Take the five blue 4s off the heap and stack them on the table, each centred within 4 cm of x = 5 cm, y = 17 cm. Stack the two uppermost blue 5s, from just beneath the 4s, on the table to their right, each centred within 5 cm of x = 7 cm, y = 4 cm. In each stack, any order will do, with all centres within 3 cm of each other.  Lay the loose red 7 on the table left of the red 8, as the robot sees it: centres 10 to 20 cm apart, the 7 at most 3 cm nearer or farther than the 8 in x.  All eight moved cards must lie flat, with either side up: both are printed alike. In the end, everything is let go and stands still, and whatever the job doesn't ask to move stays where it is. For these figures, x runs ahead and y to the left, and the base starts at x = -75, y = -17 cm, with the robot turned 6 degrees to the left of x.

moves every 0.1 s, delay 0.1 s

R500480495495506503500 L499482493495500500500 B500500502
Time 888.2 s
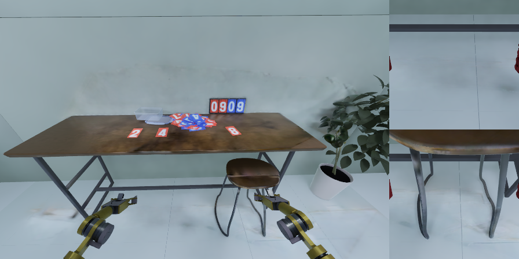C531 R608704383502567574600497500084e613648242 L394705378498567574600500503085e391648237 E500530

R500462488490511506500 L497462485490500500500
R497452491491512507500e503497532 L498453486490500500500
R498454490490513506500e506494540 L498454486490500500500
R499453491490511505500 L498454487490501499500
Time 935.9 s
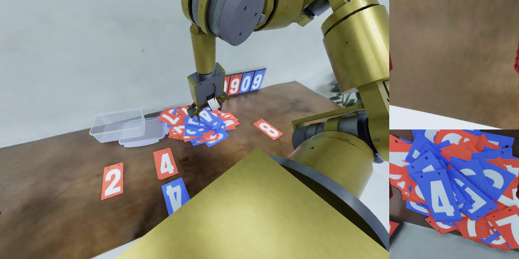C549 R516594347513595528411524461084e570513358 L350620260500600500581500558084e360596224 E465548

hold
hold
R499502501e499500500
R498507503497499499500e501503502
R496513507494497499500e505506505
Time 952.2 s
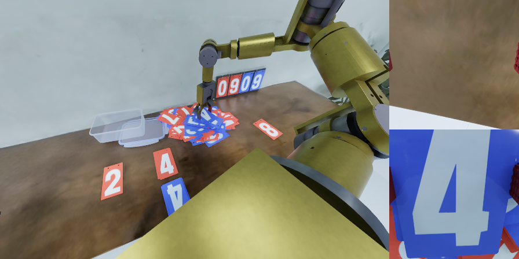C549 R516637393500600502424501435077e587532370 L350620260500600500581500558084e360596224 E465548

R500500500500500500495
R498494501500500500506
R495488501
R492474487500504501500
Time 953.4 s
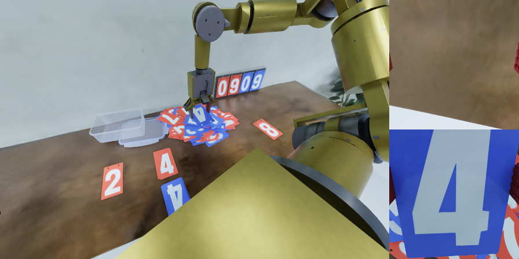C549 R506607359499600500408499460077e583514360 L350620260500600500581500558084e360596224 E465548

R498496495
hold
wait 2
R498502498e498501500
R492507493501500499500e490501501
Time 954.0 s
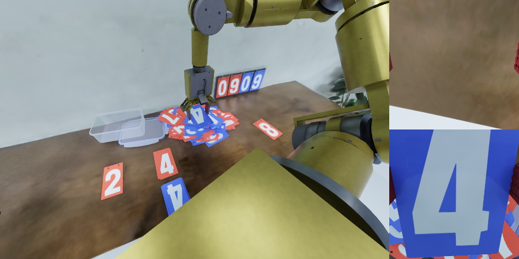C549 R505605357500600500408500460077e579511358 L350620260500600500581500558084e360596224 E465548

R485515484502501498500e478503500
R480522474503501498500e469505500
R476527465503500498500e462508499
R474532455502499499500e456511497
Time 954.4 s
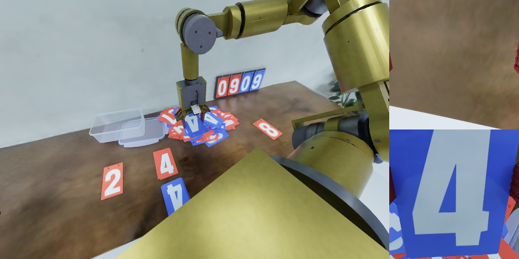C549 R499613349502600504407503463077e570513358 L350620260500600500581500558084e360596224 E465548

R474535446e453514495
R476536438e450518492
R481535431499499501500e451520489
R486533427497498501500e454521487
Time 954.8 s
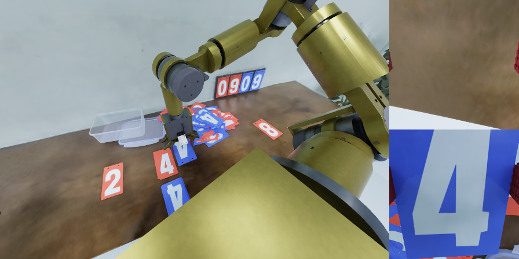C549 R488628324502600505407503463077e550520355 L350620260500600500581500558084e360596224 E465548

R492529426496497501500e458521485
R496523431496498501500e464520485
R500517440495498501500e472517486
R503511454496498501500e481512489
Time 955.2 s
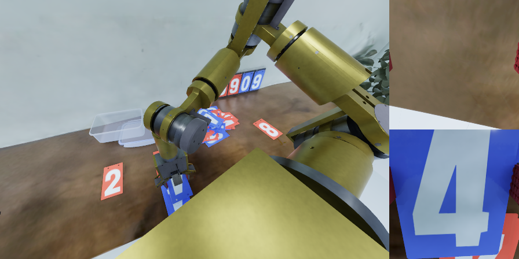C549 R484639294500600499408499461077e534528349 L350620260500600500581500558084e360596224 E465548

R503506473e489508493
R501502490e496503498
hold
hold
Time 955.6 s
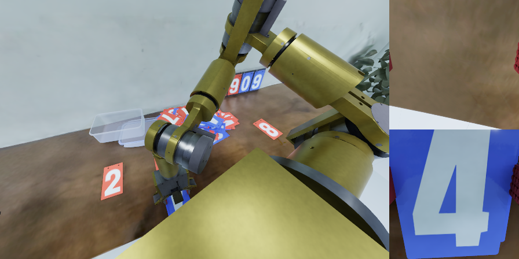C549 R485641284499600497408498460077e529531346 L350620260500600500581500558084e360596224 E465548

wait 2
R500501500
R500502500
R500502500
R500502500499500500514
R500502500499500500506
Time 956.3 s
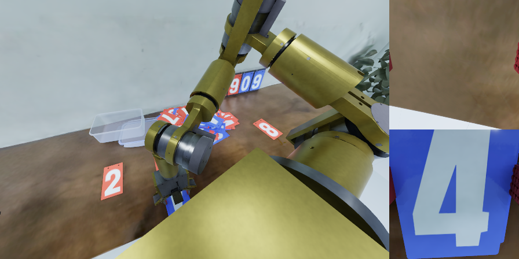C549 R485642284499600496408497460078e528532346 L350620260500600500581500558084e360596224 E465548

R500501501500500500505
R500501500
R500502500
hold
